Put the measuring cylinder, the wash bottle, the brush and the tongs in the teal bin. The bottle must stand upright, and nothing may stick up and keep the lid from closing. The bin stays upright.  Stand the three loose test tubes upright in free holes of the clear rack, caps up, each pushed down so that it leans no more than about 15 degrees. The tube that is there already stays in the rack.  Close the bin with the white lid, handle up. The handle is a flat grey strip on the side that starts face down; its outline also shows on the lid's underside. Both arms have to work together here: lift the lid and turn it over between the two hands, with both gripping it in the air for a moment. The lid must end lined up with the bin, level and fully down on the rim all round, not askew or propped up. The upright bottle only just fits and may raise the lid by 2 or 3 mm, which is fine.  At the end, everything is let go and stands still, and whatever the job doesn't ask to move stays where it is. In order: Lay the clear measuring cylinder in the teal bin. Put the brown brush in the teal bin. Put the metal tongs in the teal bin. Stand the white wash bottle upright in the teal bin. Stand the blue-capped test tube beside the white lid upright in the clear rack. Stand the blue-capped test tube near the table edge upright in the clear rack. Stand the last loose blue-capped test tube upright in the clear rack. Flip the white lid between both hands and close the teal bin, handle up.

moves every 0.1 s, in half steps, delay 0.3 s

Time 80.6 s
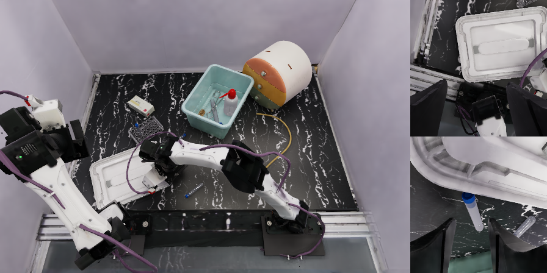C560 R471733352492599514424484563039 L405658331480577560596502529067

R508518516503508501500
R508514516501508502500
R510512515503508501500
R510512515502508499500
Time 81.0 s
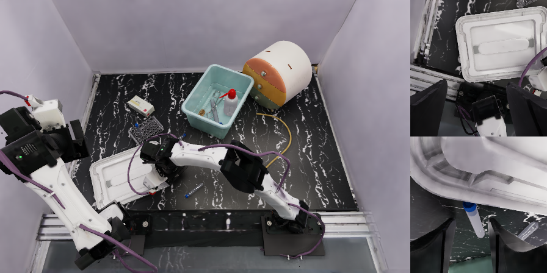C560 R471735352491599515424484563039 L405658331480577560596502529067

R512512514502508499500
R509508513502508499500
R508506512502506499500
R507502510
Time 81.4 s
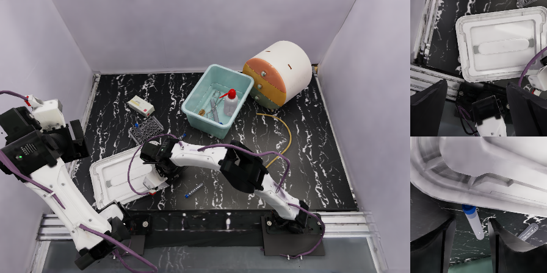C560 R471736352491599515424484563039 L405658331480577560596502529067

R504502507
R502502503
hold
hold
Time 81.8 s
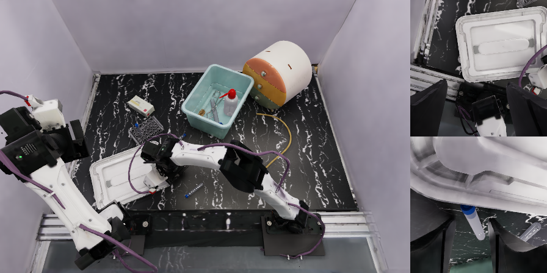C560 R472736353491598515426483565039 L405658331480577560596502529067

hold
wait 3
R502502499500500500461
R502502499500500500461
R502500499500500500474
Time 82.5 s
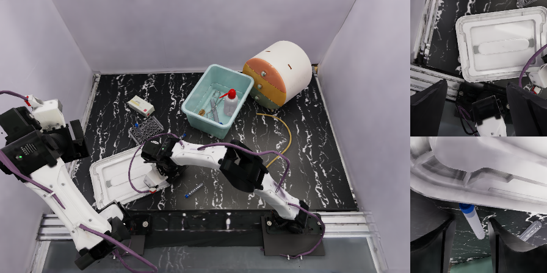C560 R472736353491598516426483565039 L405658331480577560596502529067

R499498498498500501490
R499498498498500501490
R499500498498500501490
hold
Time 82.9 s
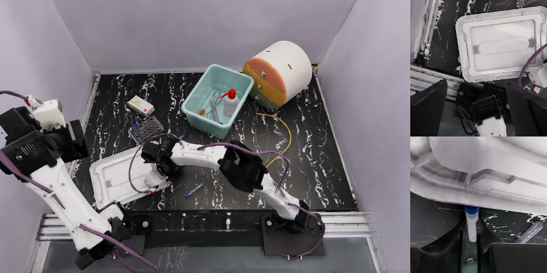C560 R472737353492598516426483565011 L405658331480577560596502529067

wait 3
R500470500
R502440499
R491408504501508512490
R479380512500516524490
R468384517500524539490
R461388521499530549490
R454394521502534557490
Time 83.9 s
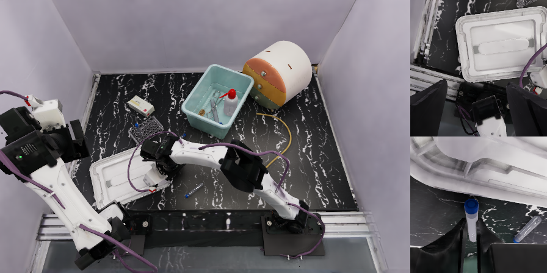C560 R472733353493599515427484566011 L405658331480577560596502529067

R444402524503534561490
R441416520503534561490
R436420524502536564490
R436418527503536565490
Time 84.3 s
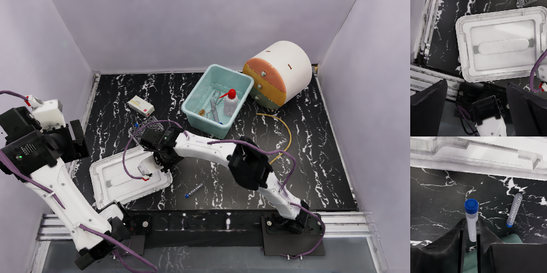C560 R469725356480596517440474576011 L405658331480577560596502529067

R433410529504536567490
R429404531506536569490
R428400532507536570490
R429400534506536573490
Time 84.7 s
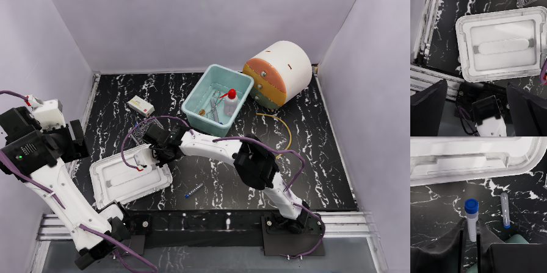C560 R464723359464591521460465585011 L405658331480577560596502529067

R430400536508538572490
R431394537508538572490
R429388538509538574490
R432386539511540573490
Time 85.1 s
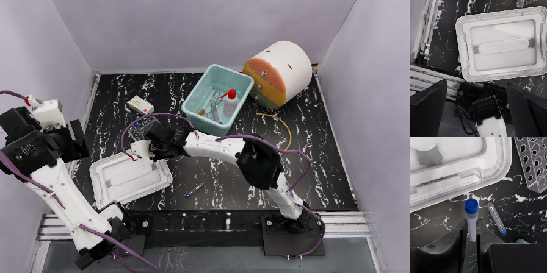C560 R458721361449582528484459590011 L405658331480577560596502529067

R436382541512540574490
R436378541512542574490
R440380543512542574490
R439382542512542574490
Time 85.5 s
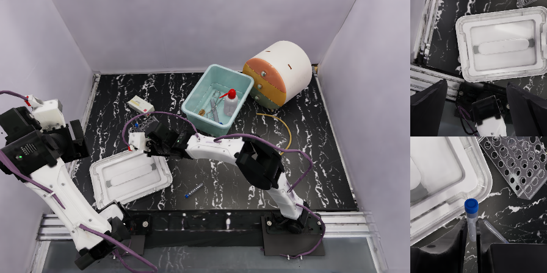C560 R451719365438569537509459591011 L405658331480577560596502529067

R441392538511542573490
R442406532509540571490
R443424527507540568490
R442438522506538566490
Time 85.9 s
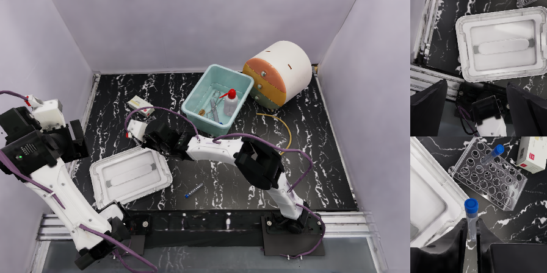C560 R444711371431551551536463586011 L405658331480577560596502529067

R442436522506538566490
R441424523507540568490
R440408526509540571490
R449424520511534565490
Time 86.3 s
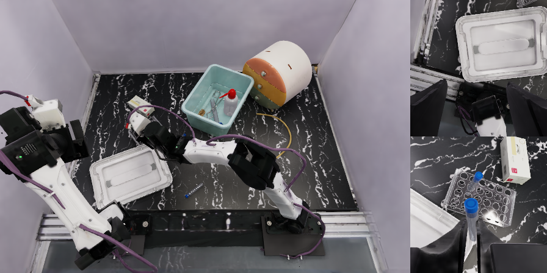C560 R439709375432536564558473577011 L405658331480577560596502529067

R460446513509528557490
R471466507508522548490
R475470505507518539490
R477460501508512533490
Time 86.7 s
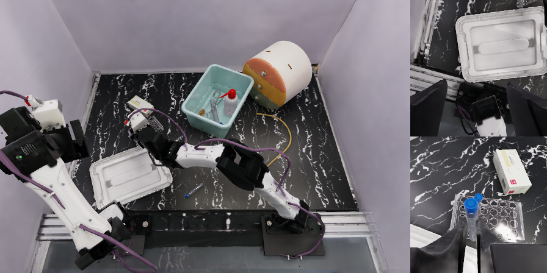C560 R432709379438521575574486566011 L405658331480577560596502529067

R478448496510508529490
R477442491511504527490
R479442490510502525490
R480452489507502522490
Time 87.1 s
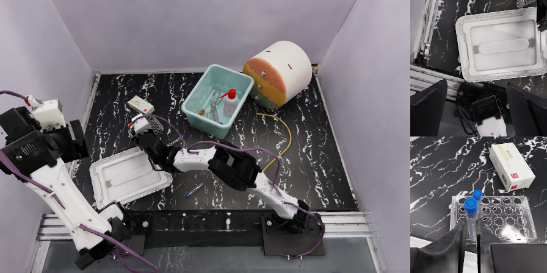C560 R431715381442517580580492560011 L405658331480577560596502529067

R480460489508502519490
R482468488508502519490
R482470488507502517490
R482466488507500517490
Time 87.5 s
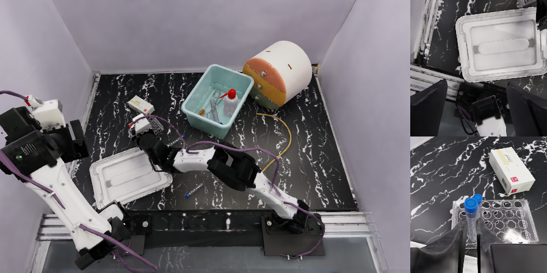C560 R430714382442514581581494559011 L405658331480577560596502529067

R484458487507500517490
R483454485507500517490
R484454487507500517490
R484456487507500514490
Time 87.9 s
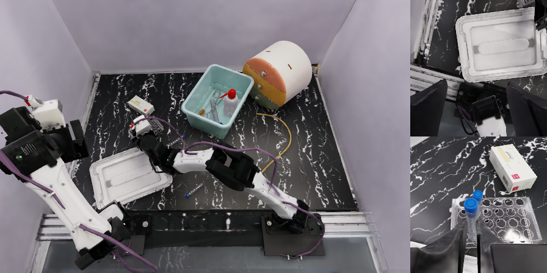C560 R430716382442513581581495559011 L405658331480577560596502529067

R487460487506500513490
R489466491504502509490
R494474499503502508490
R498478504
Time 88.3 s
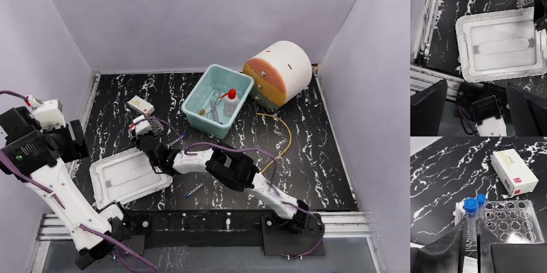C560 R429714381442510581581497559011 L405658331480577560596502529067

R500484507
R502490506
R502494503
R502496503
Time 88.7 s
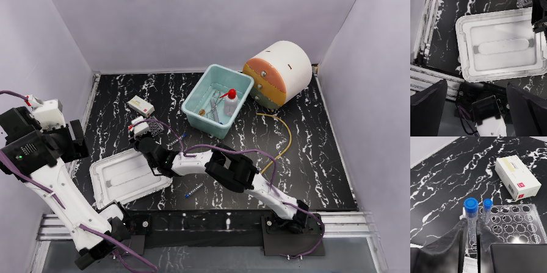C560 R428712380442507581581499558011 L405658331480577560596502529067

R502496503
R502496503
R502496503
R502496503
R502498503
R502498503
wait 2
R502504499
R503510498502500499490
R503512498
R504516499
R504520499
R504524499
R504530499
R504536499
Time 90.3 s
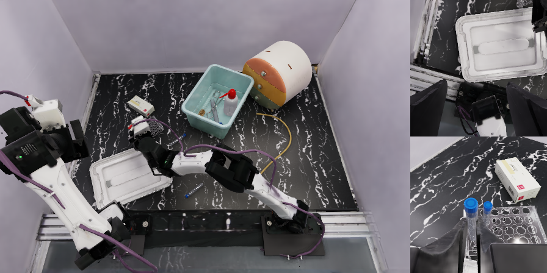C560 R427711380442506581581499558011 L405658331480577560596502529067

R506540501
R504546499
R504550499501500494490
R504556499500500493490
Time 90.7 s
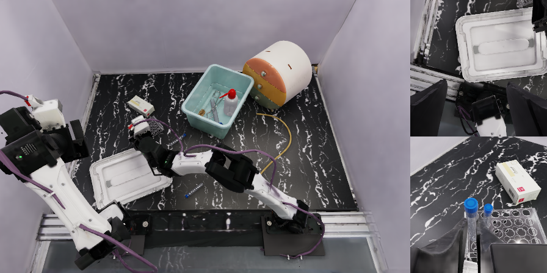C560 R427710380442505581581500558011 L405658331480577560596502529067

R506560498500500493490
R507570500499500491490
R506574498499500491490
R507576500498500489490
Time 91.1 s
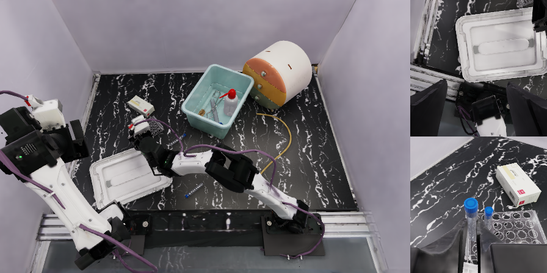C560 R427709380442503581581501558011 L405658331480577560596502529067

R506578498499500488490
R507578500499500488490
R506574498499500491490
R507574500499500491490
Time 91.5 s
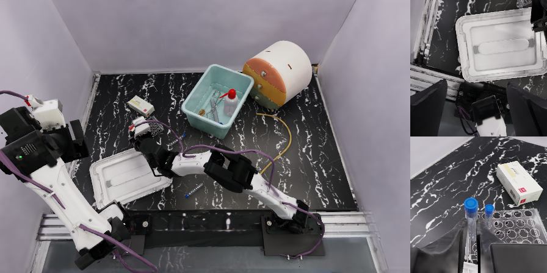C560 R427711380442503581581502558011 L405658331480577560596502529067

R506572498499500491490
R506570498499500491490
R506564498499500491490
R507558500499500491490
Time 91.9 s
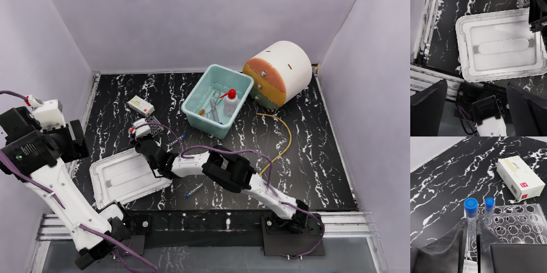C560 R427715380442503581581501558011 L405658331480577560596502529067

R507552500499500491490
R507552500499500491490
R506552498499500491490
R506552498499500491490
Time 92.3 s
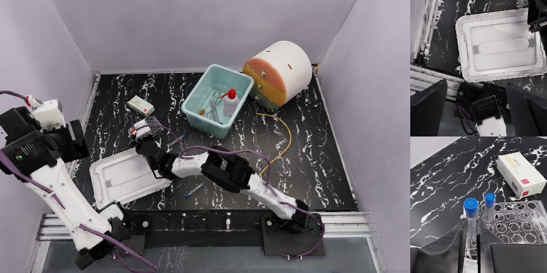C560 R427716380442503581581501558011 L405658331480577560596502529067

R506550498499500491490
R508550497498500489490
R500500500500500500490
R500500500500500500490
hold
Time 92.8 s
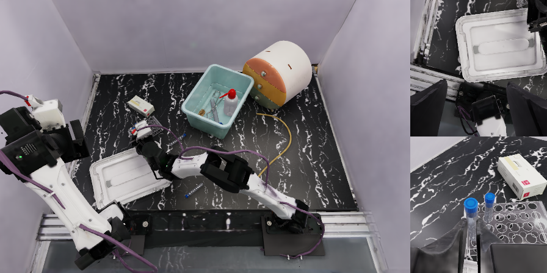C560 R427717380442501581581503558011 L405658331480577560596502529067

hold
R500492500
R502482499
R503468498499500496490
R503452498498500494490
R508438497497500488490
R511424495496500483490
R509428496497500488490
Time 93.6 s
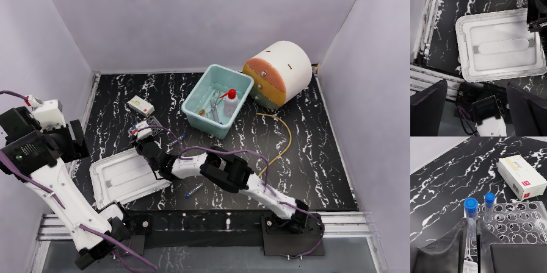C560 R427717380442500581581503558011 L405658331480577560596502529067

R505424497
R502426499504500507490
R499434498507498510490
R499432498505498511490
